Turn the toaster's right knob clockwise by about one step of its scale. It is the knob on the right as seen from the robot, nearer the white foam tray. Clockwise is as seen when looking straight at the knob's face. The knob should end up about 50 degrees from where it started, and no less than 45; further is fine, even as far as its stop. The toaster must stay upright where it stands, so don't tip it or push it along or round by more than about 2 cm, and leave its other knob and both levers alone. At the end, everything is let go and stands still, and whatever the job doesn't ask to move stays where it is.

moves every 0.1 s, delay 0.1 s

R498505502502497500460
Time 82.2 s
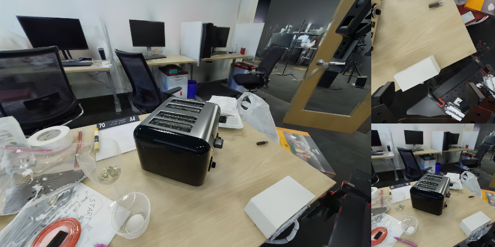C534 R588512323498600502600502495085

R495510505503495500460
R493515507505493500460
R492519507506491499490
R491522508506490499469
R492521507506491499483
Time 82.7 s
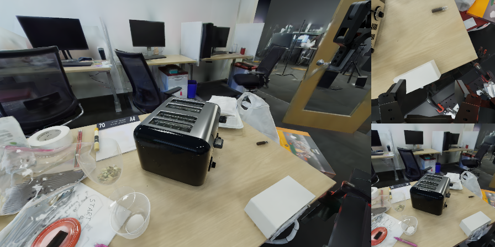C534 R587514325497600506600503500053

R491522507505490499500
R491522507506490499500
R490523507506490499500
R490523507506489499500
R490524508506489499500
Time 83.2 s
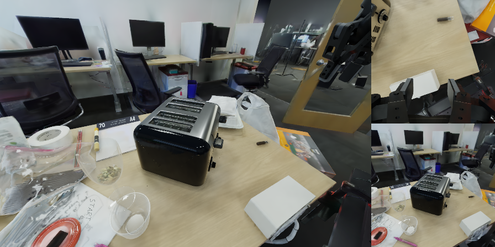C534 R584520328497599512599501510043

R491522507505490499500
R491522507505490499500
R491522507506490500500
R491523507506490500500
R490523507506490500500
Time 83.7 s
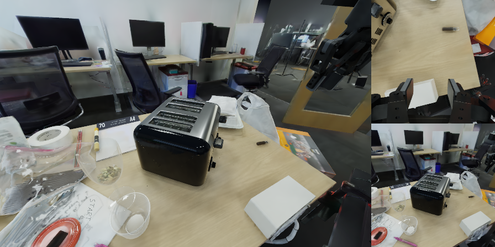C534 R581526330496598518598500520043

R490524507506490499500
R491522506506490499500
R491522506506490499500
R491522506506490499500
R491523507506490499500
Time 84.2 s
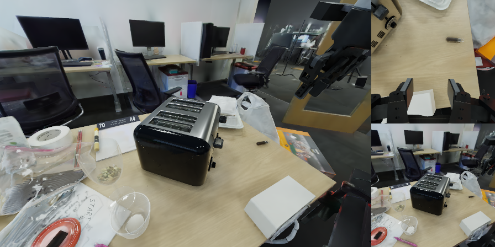C534 R579532333495597525595498530043

R490524507506490499500
R490524507506490499500
R491522506505490499500
R491522506505490499500
R491522506506490499500
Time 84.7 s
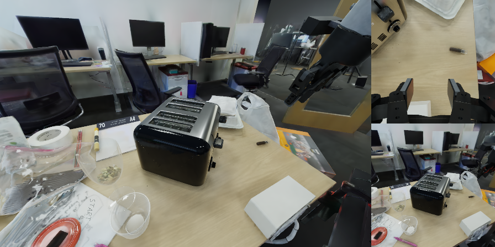C534 R576538336493595531592495539043

R491523506506490499500
R490523506506490499500
R490524506506489499500
R491522506505490499500
R491522506506490499500
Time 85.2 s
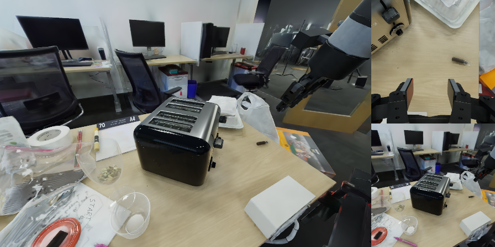C534 R573544339490593536587491548043

R490522506506490499500
R490523506506490499500
R489523506506490499500
R489524506506489499500
R490522505505490500500
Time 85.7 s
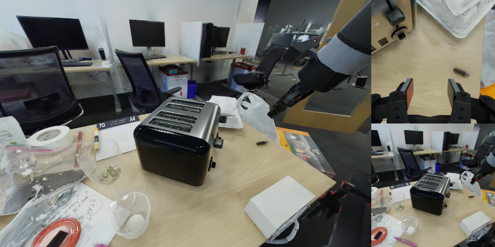C534 R570549341487590541582487556043

R490522505505490500500
R490522505506490500500
R490522505506490499500
R490523506506490499500
R490523505506489499500
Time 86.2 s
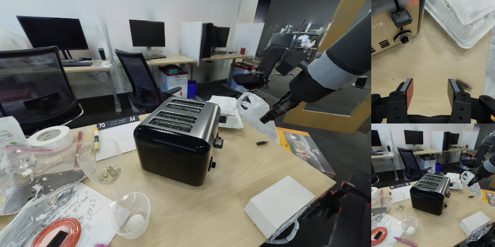C534 R567555344483587546576482563043

R491522505506490499500
R490522505506490499500
R490522505506490499500
R490522505506490499500
R489523505506490499500
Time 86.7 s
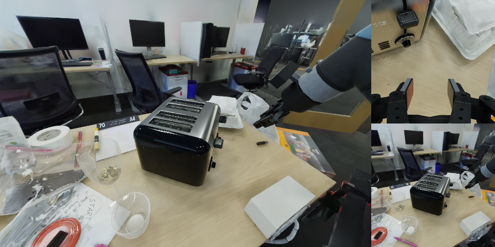C534 R564561347478584550569477569043

R489523505506489499500
R490521504505490499500
R490521504505490499500
R490522504506490499500
R490522505506490500500
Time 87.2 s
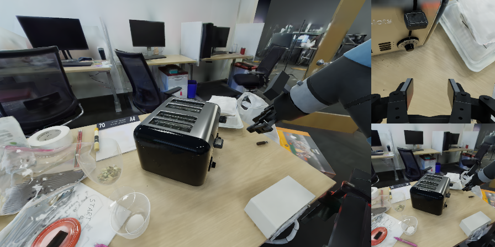C534 R561567349474581553561472574043

R489523505506490500500
R489523505506490500500
R491521505505491499500
R491521505506491499500
R491521505506490499500
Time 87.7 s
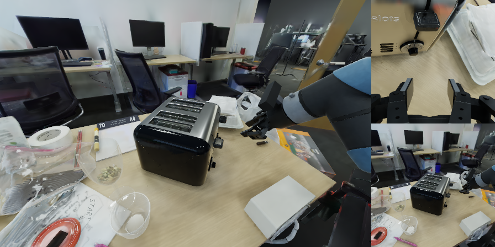C534 R557573351468577555554467578043

R490521506506490499500
R490520506506490499500
R490519506506491499500
R491518505505492499500
R492515505504493500500
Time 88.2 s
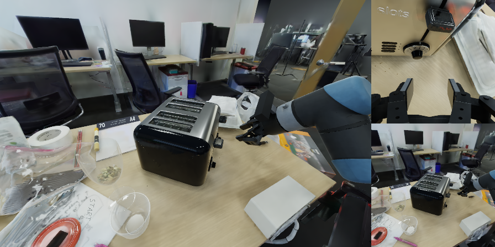C534 R554578353464574556545461580043

R493514504504494500500
R493513504503494500500
R494512503503494500500
R494511503503495500500
R495510502503495499500
